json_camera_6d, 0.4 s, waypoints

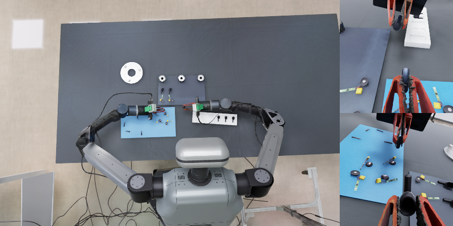R 90 -34 1410, -97 6 23, -9 -99 -11, 13. L -43 -16 1405, 95 -1 31, 5 99 -14, 5. Camera 1482, 0 -13 -99
{"right": {"position": [0.090, -0.034, 1.410], "rotation": [-0.226, 0.123, -0.966, -0.089, -0.990, -0.105], "gripper": 0.013}, "left": {"position": [-0.043, -0.016, 1.405], "rotation": [0.308, -0.146, -0.940, 0.055, 0.989, -0.135], "gripper": 0.005}}

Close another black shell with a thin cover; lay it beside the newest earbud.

{"right": {"position": [0.077, -0.034, 1.409], "rotation": [-0.141, 0.021, -0.990, -0.062, -0.998, -0.012], "gripper": 0.000}, "left": {"position": [-0.026, -0.025, 1.398], "rotation": [0.201, -0.145, -0.969, 0.048, 0.989, -0.138], "gripper": 0.000}}
